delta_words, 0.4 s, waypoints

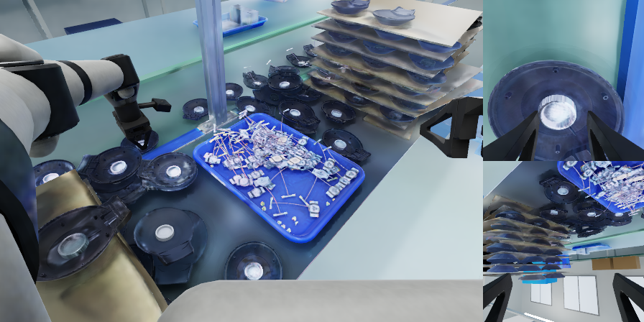R 302 204 261, -5 63 77, -100 -4 -3, 89. L -292 458 522, 0 100 -1, 61 -1 -79, 42. Base. Camera 466, 0 72 70, 100 0 0

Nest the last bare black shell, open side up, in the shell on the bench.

L down 2 away 2 tipaway 0 close 24 B500500499
